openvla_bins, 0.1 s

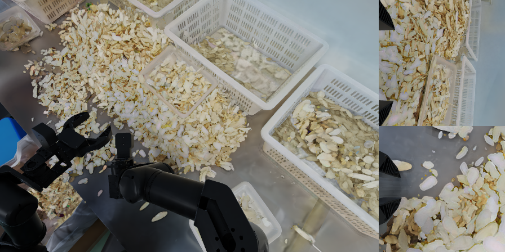R -179 154 776, 1 6 100, 100 -9 -1, 29. L -293 -26 694, 49 -65 58, 86 46 -22, 94. Camera 815, 0 -39 -92

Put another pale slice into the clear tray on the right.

128 128 128 128 128 129 81 128 128 128 128 128 128 255
